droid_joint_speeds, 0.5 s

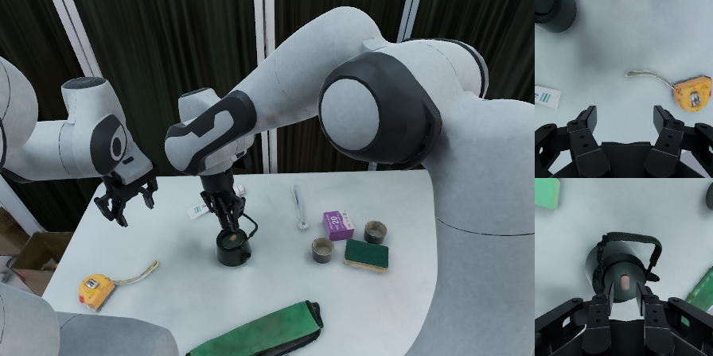R joints 22 29 21 -107 -6 117 35, 413 128 110, -27 -14 -95, -53 -81 27, 27. L joints -4 -16 17 -155 9 139 89, 386 334 181, 0 2 -100, -79 62 1, 62. Camera -152 0 781, 73 4 -68, 2 -100 -3

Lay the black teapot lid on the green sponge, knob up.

[0.00, 0.03, -0.01, -0.05, -0.01, 0.08, 0.01, 0.69, 0.00, 0.00, 0.00, 0.00, 0.00, 0.00, 0.00, 0.27]
